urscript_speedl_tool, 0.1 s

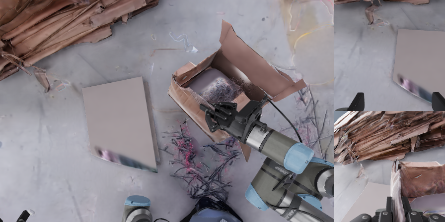R 60 709 13, -74 47 48, 67 47 57, 15. L -509 567 -312, -11 89 44, 96 -2 28, 88. Camera 1110, -10 100 -1, 100 10 0

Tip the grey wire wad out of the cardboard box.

speedl(in_tool([0.007, -0.006, 0.001, 0.00, 0.00, 0.00]), a=5) # right
rq_move(255) # right
speedl(in_tool([-0.002, -0.003, -0.006, 0.00, 0.00, 0.00]), a=5) # left
rq_move(0) # left
